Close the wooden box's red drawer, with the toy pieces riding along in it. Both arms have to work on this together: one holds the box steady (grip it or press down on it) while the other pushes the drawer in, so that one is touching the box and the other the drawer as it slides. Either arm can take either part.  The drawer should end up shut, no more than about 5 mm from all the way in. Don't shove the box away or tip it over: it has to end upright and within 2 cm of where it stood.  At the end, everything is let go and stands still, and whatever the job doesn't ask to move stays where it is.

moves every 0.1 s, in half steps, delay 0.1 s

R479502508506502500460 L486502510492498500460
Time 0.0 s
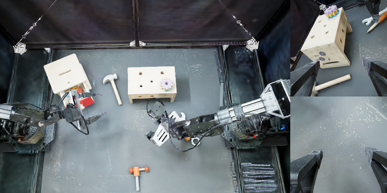C571 R506735297440578516558529576064 L462713319592524530519538410063

R459504516510502499460 L473504520482494501460
R417498528520502505460 L448500544471484500460
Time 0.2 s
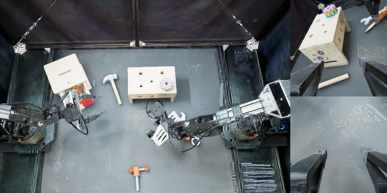C571 R505736298441579518559527576041 L461714319592526529519535408041

R388494537527504507469 L432502559465478502469
R371496544534506509481 L420504569462470505482
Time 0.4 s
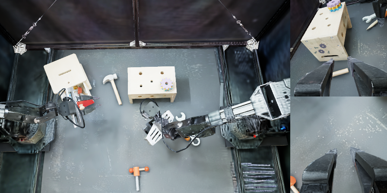C571 R498738301441577524560522577011 L456714323591529530523525406011

R363494546535506513500 L412508571463464509500
R360494549536506517500 L415508566464462513500
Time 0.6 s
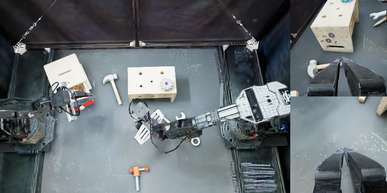C571 R488739305440574532561515578000 L449714329587534535532514406000

R359492551537506520500 L419506565467460514500
R358490550538506522500 L427498563469458515500
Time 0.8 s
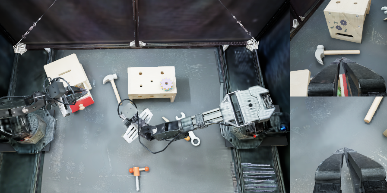C571 R476740309439567541562509578000 L441716335581542540542504409000

R358484550537508527500 L432494561472458519500
R367482545534508530500 L435494556476460526500
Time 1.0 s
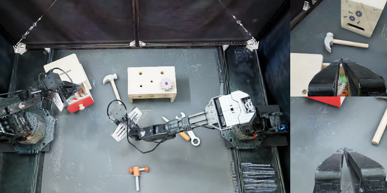C571 R464742314436559550563503577000 L435717340573551545554496416000

R377478544532506530500 L437492556477460528500
R404476534524504526500 L441492555475462528500
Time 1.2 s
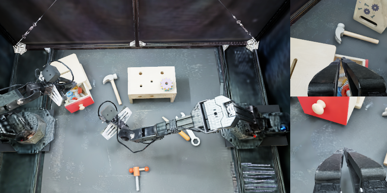C571 R453743318434549557565500576000 L429718344563561548565493424000

R424472526517504524500 L443494554475462528500
R452466514509504518500 L447494549476464526500
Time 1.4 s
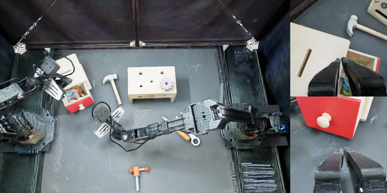C571 R446744321432541560566498575000 L423718348552570549574493433000

R475464507506502513500 L452492543478468525500
R486464502503500510500 L464490535483474521500
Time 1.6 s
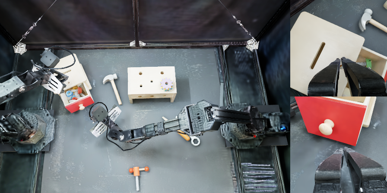C571 R443744322431537562566498575000 L419719351540578548581494442000

R487464500500500508500 L473490529488480516500
R490466501500502508500 L485488521496490507500
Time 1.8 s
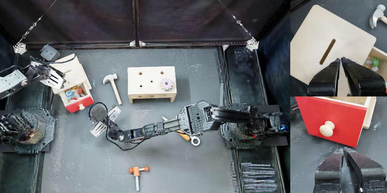C571 R443744322431537562566498575000 L416719353531583546585496448000

R490468501500502508500 L492488517501494502500
R494474500 L500486513
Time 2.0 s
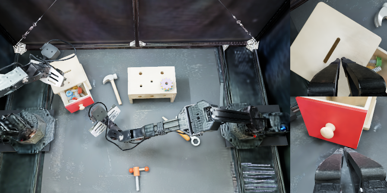C571 R442743322431536562566499575000 L414719354528585545587498451000

R496480499 L499488511
R496482499 L501488510
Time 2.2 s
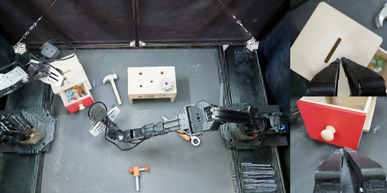C571 R442742322430535563567499574000 L414719354528585545587498451000

R498486499 L501488510
R498486499 L500492508
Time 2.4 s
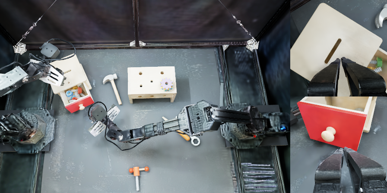C571 R442742322430535563567499574000 L414719354528585546587498451000

R499488498 L499494504
R499488498
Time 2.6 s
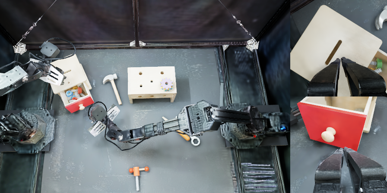C571 R442741322430535563567500574000 L414718355528584546587498451000

R499490498
hold
